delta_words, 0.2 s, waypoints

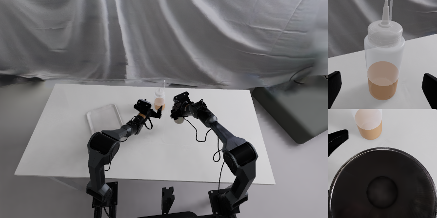R 101 850 538, -24 84 48, 89 0 45, 83. L -51 895 609, 39 33 86, 91 1 -42, 99. Camera 1033, 1 84 54, 100 -1 0

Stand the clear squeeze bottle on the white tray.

R right 3 up 5 away 1 tipaway 1 cw 1 tipleft 1 close 40 L right 1 down 2 near 1 tipnear 1 open 1
